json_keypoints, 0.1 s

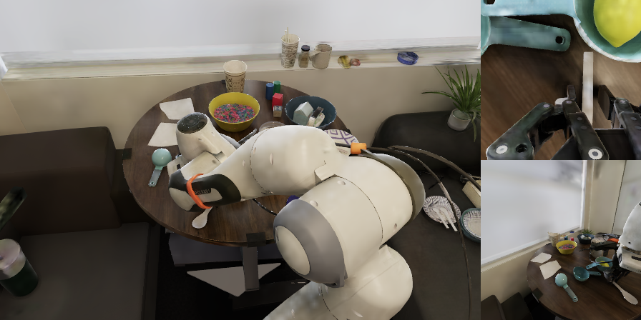R 407 207 13, 15 -8 -99, -49 -87 -1, 31. Camera -306 171 897, 70 -4 -71, -6 -100 0
{"arm": {"points": [388.4, 216.2, 131.6, 419.4, 229.0, 13.6, 394.2, 184.7, 13.2]}}

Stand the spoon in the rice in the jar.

{"arm": {"points": [386.4, 215.7, 130.7, 416.9, 228.3, 12.5, 391.7, 183.8, 12.3]}}
